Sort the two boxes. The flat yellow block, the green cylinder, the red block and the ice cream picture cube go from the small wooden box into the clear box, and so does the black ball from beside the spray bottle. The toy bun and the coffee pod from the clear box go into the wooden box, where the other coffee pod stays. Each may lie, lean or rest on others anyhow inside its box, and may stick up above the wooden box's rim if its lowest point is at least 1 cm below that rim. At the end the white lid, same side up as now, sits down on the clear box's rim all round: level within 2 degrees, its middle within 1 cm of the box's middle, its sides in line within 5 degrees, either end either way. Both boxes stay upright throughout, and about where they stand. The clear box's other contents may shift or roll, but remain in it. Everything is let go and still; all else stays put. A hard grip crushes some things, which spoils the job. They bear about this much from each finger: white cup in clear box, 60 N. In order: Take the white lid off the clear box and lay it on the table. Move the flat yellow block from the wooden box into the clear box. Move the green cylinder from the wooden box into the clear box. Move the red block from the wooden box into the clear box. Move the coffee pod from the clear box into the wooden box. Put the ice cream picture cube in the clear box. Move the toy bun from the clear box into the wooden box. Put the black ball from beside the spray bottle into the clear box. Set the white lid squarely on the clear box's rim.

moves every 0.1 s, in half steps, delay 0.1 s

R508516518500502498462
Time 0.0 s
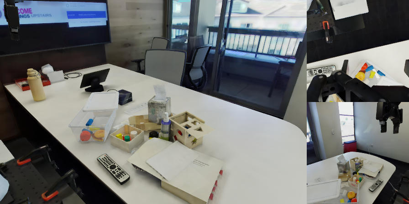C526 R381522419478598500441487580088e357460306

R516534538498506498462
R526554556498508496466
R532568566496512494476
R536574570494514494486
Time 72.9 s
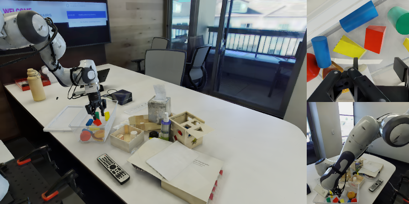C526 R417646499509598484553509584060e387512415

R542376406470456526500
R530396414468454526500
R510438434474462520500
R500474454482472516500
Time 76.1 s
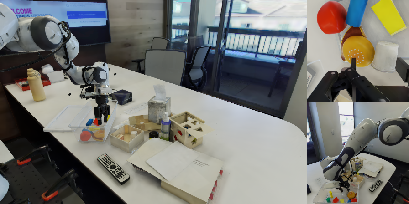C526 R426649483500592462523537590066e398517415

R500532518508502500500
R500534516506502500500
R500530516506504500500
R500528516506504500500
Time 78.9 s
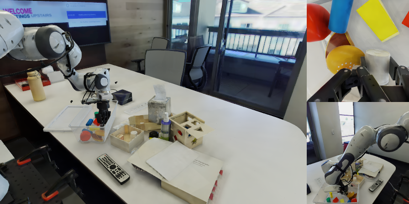C526 R426658486499594465524534591038e399524416

R498500496498500500462
R498500496
R498500496
R498500496
R498500496
R500500496
R500500496
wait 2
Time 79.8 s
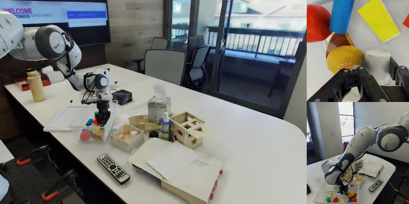C526 R425658485499594465524534591038e398524416

R496476496
R490452492
R490410490
R490368488
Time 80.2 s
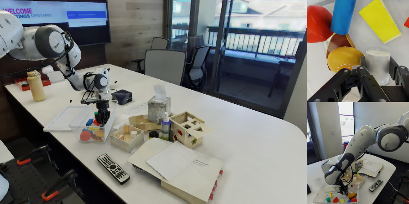C526 R425658485499593464524535591038e398524416

R496332488500492500490
R500358486500492500490
R504354482500486502490
R522370470500476502490
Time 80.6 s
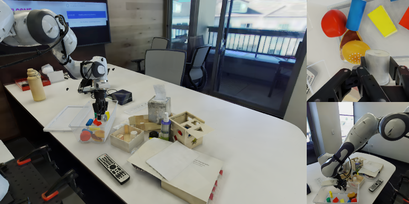C526 R423639487498594465524534591038e397511414

R540376460498470504490
R564404444498468502490
R580434432500468502490
R588460424500470502490
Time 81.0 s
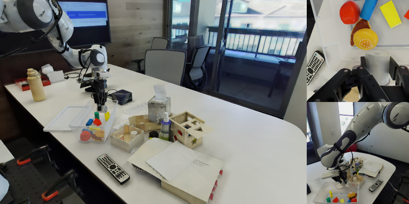C526 R427625484500594465514535593038e397500410

R592476422502472504490
R590484426504472504490
R588486430504472502490
R568484448506476500490
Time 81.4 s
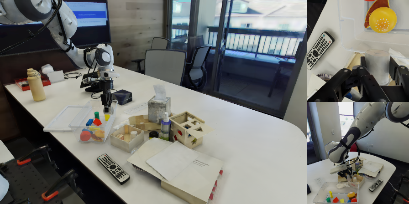C526 R439623473502593463504537593038e401494406

R566482450506476500490
R570482448506476502490
R580482442506474502490
R568482452506478500490
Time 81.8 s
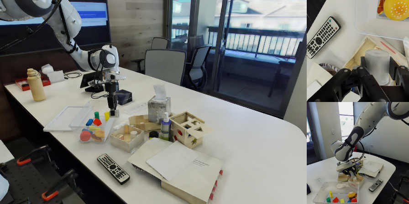C526 R449624466503593463497537593038e404491403

R570490452506476500490
R572498452506472502490
R572502454506470502490
R560520462506472502490
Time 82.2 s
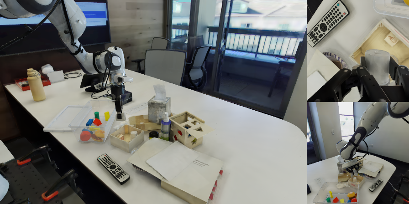C526 R458625459504593463489537592038e407490401

R544530474506474500490
R530538486504476500490
R522540496504478500490
R520536500504478500490
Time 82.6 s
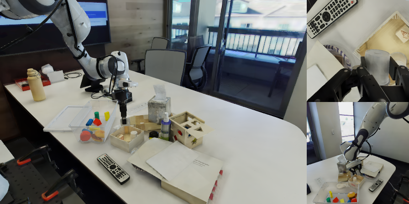C526 R463630454505593464482536591038e410491400

R520530502506482498490
R520524504506484498490
R518518504506486498490
R518516502504486498490
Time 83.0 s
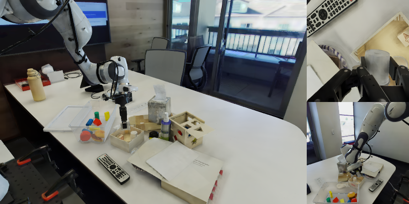C526 R463635453506593464478536591038e411493402

R516516502504488500490
R516516502504488500490
R518510506506488498490
R518506508506488498490
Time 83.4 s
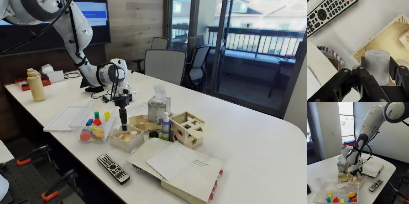C526 R463638452506593464478537590038e411495402

R518500508506488498490
R518498508506488498490
R518498508506488498490
R518498508506488500490
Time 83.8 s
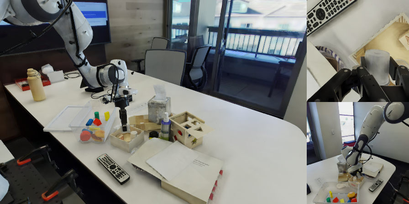C526 R463638452507593464477536590038e411495403

R514498504504492500490
R508498500
hold
R496498500
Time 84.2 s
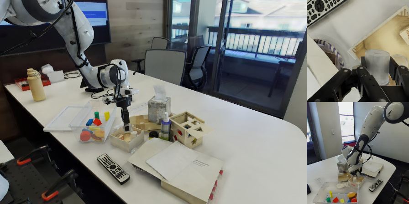C526 R466638453509594466474535590038e412495402

R494496502
R494494500
R496494500
R500494498
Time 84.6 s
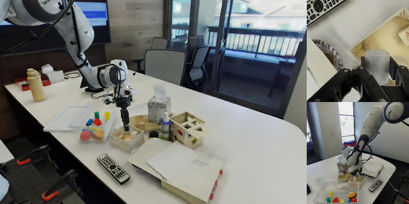C526 R465639453509594467473534590038e413495402

R500494498
R500494498
R500496496
R500498496
hold
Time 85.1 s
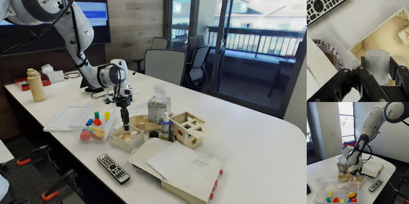C526 R465638453509594467473534590038e412495402

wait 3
R502512500
R504524500
R504538498
R506548498
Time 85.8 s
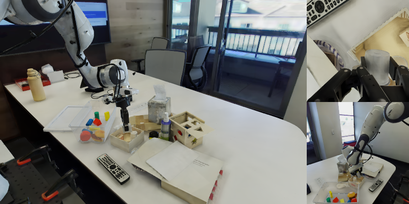C526 R465638453509594467473534590038e413494402

R506558500
R508564504
R510566506
R510564508
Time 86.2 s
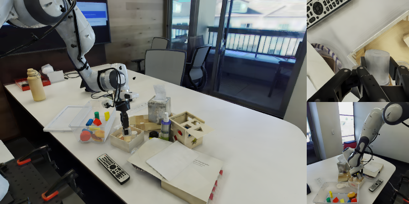C526 R464643451508594466473535590038e413497403

R512552512
R514548516
R514544516
R514544516
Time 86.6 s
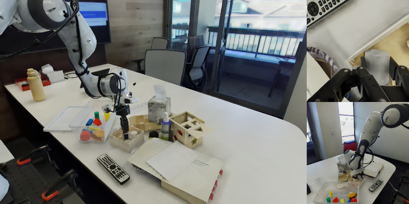C526 R464649449508594466472535589038e414500404

R514540516
R514540516
R514538514
R512540514
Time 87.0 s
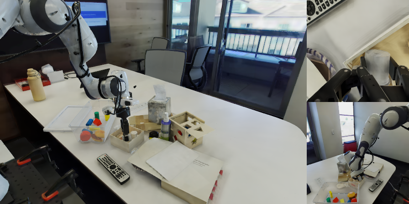C526 R464651449508594466472535589038e415502405

R512542512
R512536514
R512532514
R512526516
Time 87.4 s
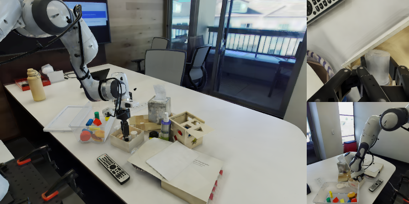C526 R464654449508594466472535589038e415504405

R512522516
R512522516
R512522516
R510522514
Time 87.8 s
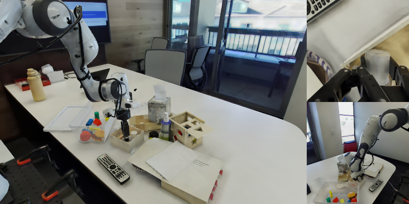C526 R465654449508594466472535590038e415505405

R508516510
R504510506
R502502502
hold
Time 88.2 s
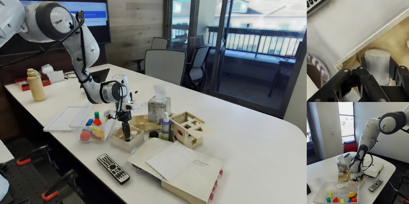C526 R466657451509594467473534590038e416508406

R500494498
R500494498
R498496496
R498496498
R496496498
R496496498
R496496498
R496496498
R494482498500500500515
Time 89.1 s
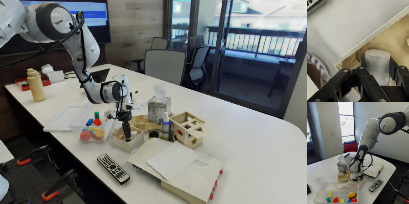C526 R466657451509594467473534590038e416508406

R492468498500500500515
R490446498504510502515
R488428496508522504508
R486416494512534506500
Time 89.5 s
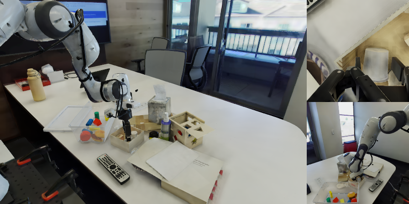C526 R467656452509594468474534591053e416507406

R484414490514542508500
R478418492514546510500
R470426496516548512500
R458438506516550514500
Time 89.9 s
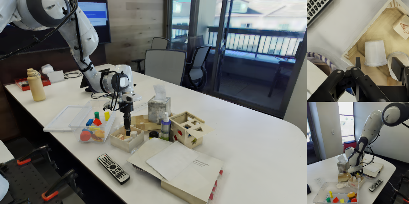C526 R467644454502597475493525596053e416498402

R448446516516550514500
R440456524518550514500
R436462532518550512500
R442476532518550512500
